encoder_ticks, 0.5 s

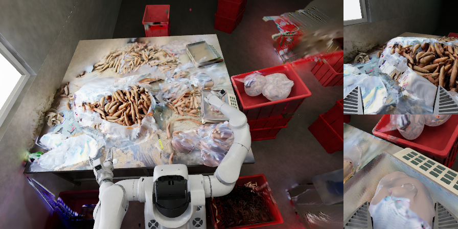R joints 42 -38 -121 -64 159 9 -52, 758 -417 159, 49 -39 -78, -78 -60 -18, 103. L joints 151 3 -34 -174 -44 4 25, 273 439 325, 84 40 -37, 44 -90 0, 119. Camera -169 -12 1364, 56 0 -83, -4 -100 -3
2530,1619,672,1318,3862,2153,1457,103,3765,2083,1658,70,1550,2089,2328,119

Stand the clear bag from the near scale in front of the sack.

2599,1554,658,1202,3839,2137,1438,62,3765,2083,1658,70,1549,2089,2328,119
